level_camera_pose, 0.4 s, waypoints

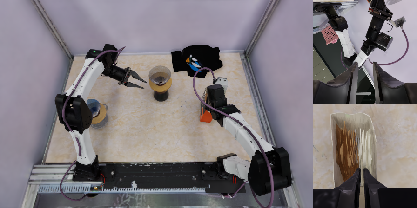R 243 838 468, 17 66 73, 98 -1 -21, 7. L -90 691 488, 85 51 -15, 42 -46 79, 22. Camera 955, -3 87 49, 100 4 0
R561709367517566573598499479007 L478673372585551485542454579022

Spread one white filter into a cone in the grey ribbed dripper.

R560708368515564575598500481006 L478673372585551485541454579022
